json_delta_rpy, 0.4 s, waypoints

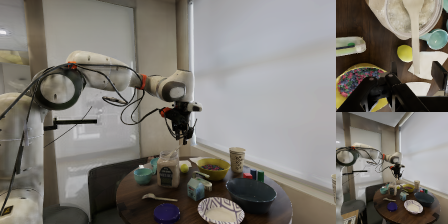R 601 162 209, 10 27 -96, -19 95 25, 52. Camera 171 -555 413, 45 89 -7, 89 -45 -2

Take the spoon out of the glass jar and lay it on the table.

{"arm": {"position": {"x": 6.7, "y": 5.5, "z": 6.8}, "rotation": {"roll": 1.2, "pitch": 0.2, "yaw": 1.5}}}
